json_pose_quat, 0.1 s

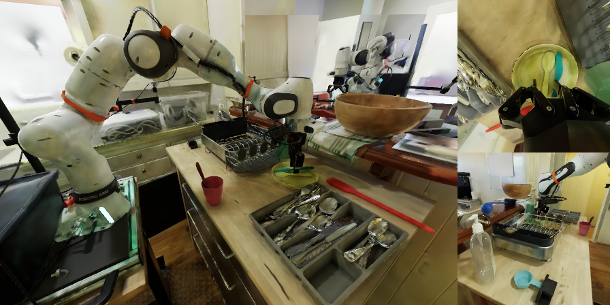R 698 -254 50, 4 -4 -100, 56 83 -1, 45. Camera 182 -650 426, 42 79 -44, 87 -49 -5
{"arm": {"position": [0.698, -0.254, 0.050], "rotation": [0.025, 0.294, 0.956, -0.011], "gripper": 0.045}}

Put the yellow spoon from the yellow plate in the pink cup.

{"arm": {"position": [0.696, -0.254, 0.050], "rotation": [0.020, 0.294, 0.955, -0.010]}}
